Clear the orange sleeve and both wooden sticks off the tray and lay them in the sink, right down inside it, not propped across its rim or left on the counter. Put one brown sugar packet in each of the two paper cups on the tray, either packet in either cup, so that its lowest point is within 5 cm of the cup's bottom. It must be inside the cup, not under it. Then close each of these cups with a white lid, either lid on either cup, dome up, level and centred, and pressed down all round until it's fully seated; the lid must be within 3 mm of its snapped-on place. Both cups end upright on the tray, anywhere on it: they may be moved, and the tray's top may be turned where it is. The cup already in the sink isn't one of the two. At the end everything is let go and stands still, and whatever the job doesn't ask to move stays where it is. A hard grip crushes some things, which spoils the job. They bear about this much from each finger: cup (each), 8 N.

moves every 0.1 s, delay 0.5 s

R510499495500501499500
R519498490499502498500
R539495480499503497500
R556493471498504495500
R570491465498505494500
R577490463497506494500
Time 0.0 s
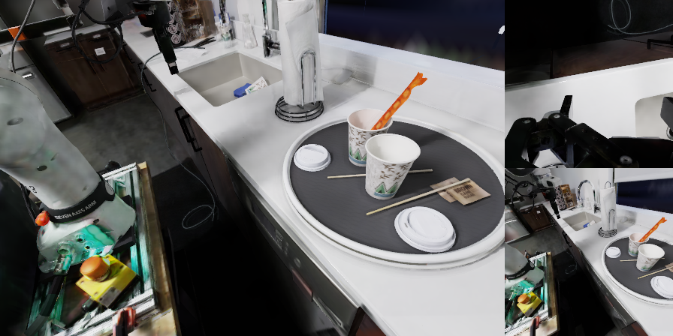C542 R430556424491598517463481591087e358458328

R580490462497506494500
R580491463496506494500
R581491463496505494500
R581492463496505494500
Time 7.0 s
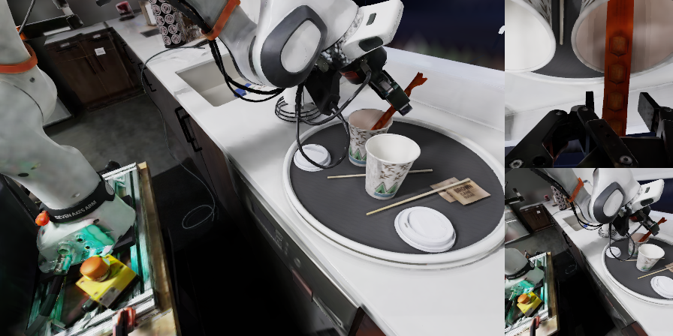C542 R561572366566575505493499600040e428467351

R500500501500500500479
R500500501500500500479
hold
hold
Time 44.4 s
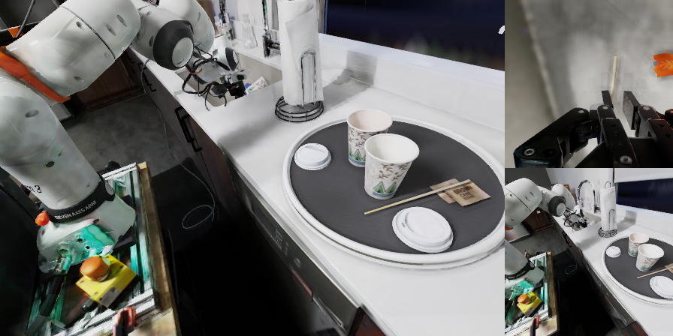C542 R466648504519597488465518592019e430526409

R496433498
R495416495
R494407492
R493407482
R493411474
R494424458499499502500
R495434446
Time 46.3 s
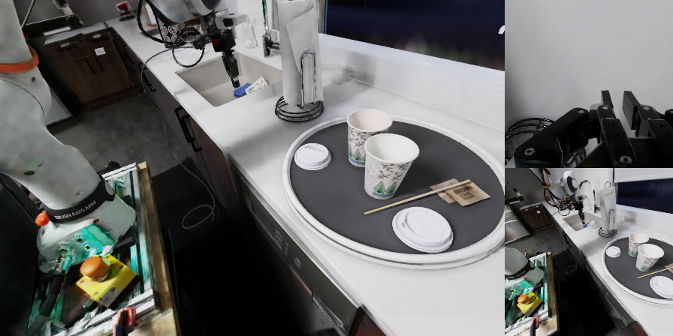C542 R468588451509599486470516594019e415464368

R546456440506497499500
R550459442506497500500
R555463445506497501500
R560468448505497501500
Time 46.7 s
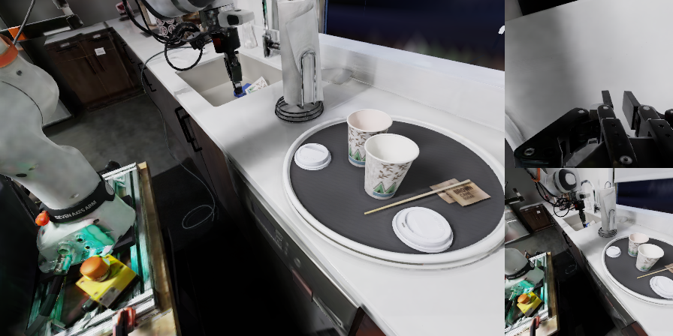C542 R473580424505599487473514595019e400456358

R566472451505497501500
R571475455505497502500
R578480458505497502500
R584485459505497503500
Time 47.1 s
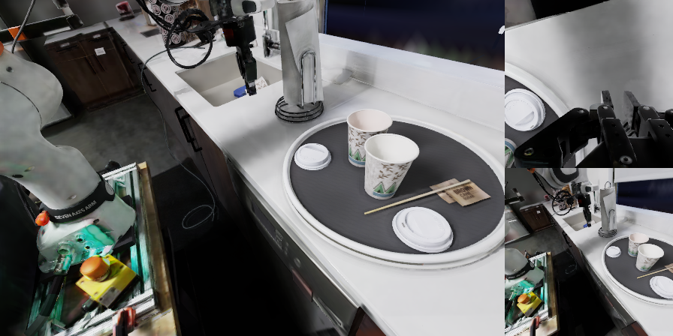C542 R486571401504599490475511596019e392454352

R589490459504498503500
R593494458504498503500
R595496457503497503500
R597497455502497503500
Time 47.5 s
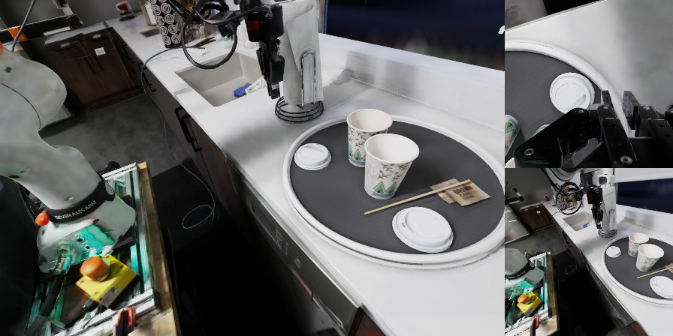C542 R501565381503600491477509597019e396454349

R598498453502497502500
R599499452502497502500
R598500451501497502500
R598501450501497502500
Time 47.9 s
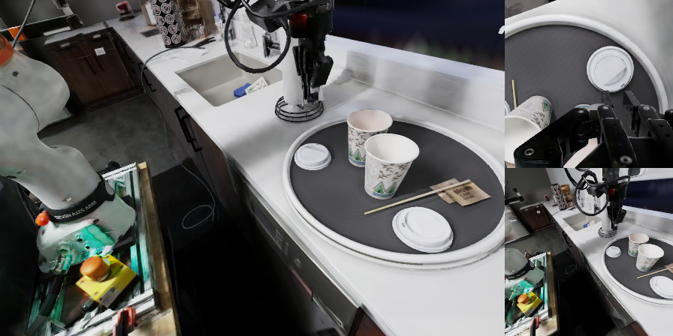C542 R521563365499600495479504598019e410458346

R590510455501497501500
R582519461501497501500
R568535470500497500500
R556547478500497500500
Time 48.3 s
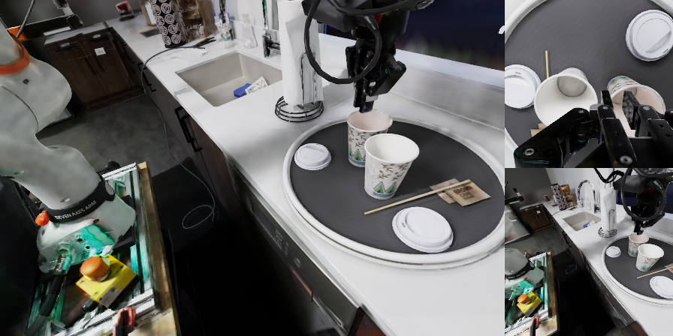C542 R542563349495600497481502598019e428467342

R541562487499496499500
R529571493499496499500
R522567497499496498500
R519558498498496496500
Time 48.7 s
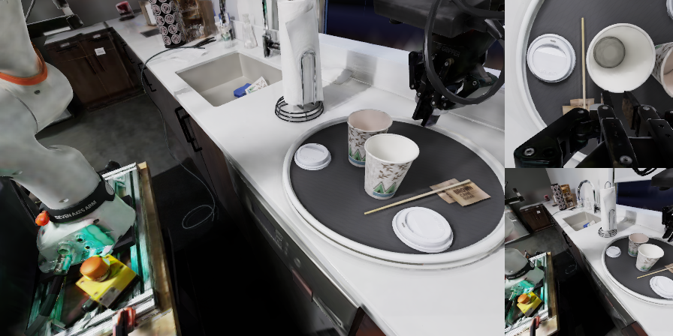C542 R560566336492600499482499598019e445481338

R518542498498496496500
R516529499498496496500
R515516499498495496500
R515508499498495495500
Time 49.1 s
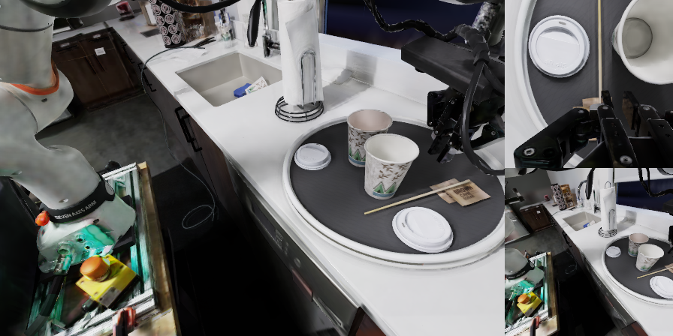C542 R565585333489599501483498598019e454493336

R515504499498495495500
R514503499498496496500
R512504500498496496500
R512504500498496496500
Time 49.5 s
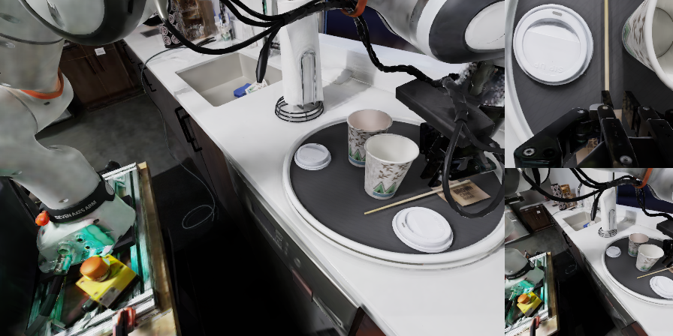C542 R565596332489599501483497598019e456498335

R510504500498496497500
R507504500498497498500
R505503500
R504502500
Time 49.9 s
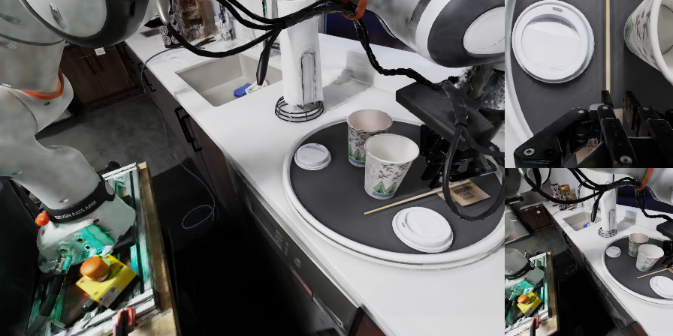C542 R567596332490600501482498598019e457498335

R502500500
R502499499
R502498499
R502498500
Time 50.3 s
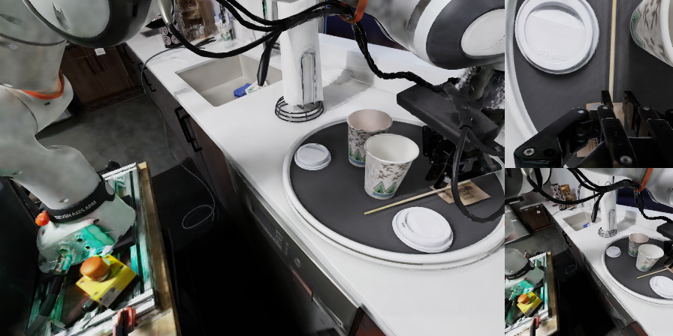C542 R569597332493600499478500598019e457499336

R501499500
hold
hold
hold
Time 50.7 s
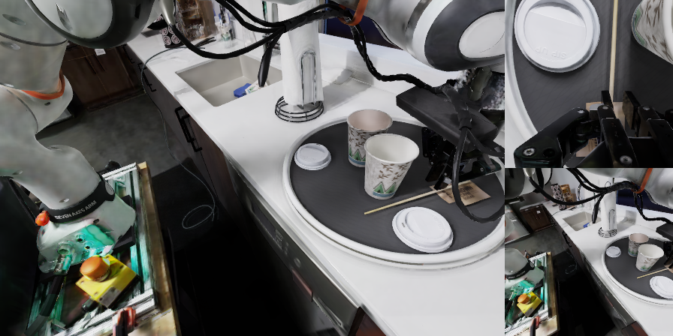C542 R569597332493600498478500598019e457499336

hold
hold
hold
hold
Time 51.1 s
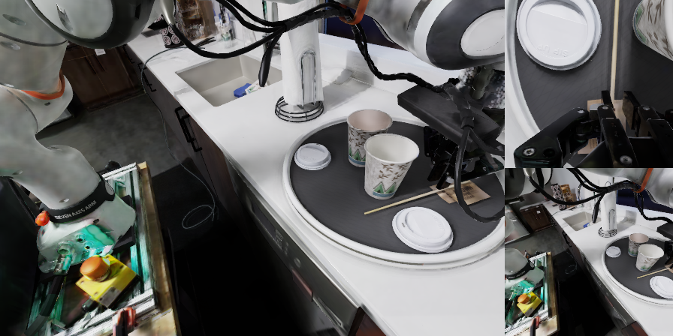C542 R569597332494600498478500598019e457499336

R500507501
R500513501
R501517502
R502518502
R504516502500501500500
R505513501
R506511501
R505508500
